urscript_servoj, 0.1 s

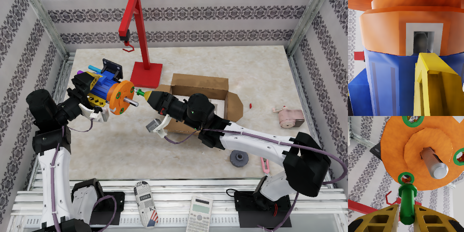R joints 54 85 55 32 -6 -117, 265 95 319, 50 87 3, -42 21 89, 12. L joints 20 48 47 -12 53 99, 289 252 329, 79 -59 -15, -13 7 -99, 86. Camera -169 3 956, 49 2 -87, 0 -100 -2
servoj([0.9455, 1.4818, 0.9518, 0.5634, -0.1058, -2.0399]) # right
rq_move(221) # right
servoj([0.3429, 0.8416, 0.8130, -0.2010, 0.9276, 1.7284]) # left
rq_move(19) # left

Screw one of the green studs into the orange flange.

servoj([0.9467, 1.4861, 0.9518, 0.5625, -0.1069, -2.0384]) # right
rq_move(255) # right
rq_move(130) # left
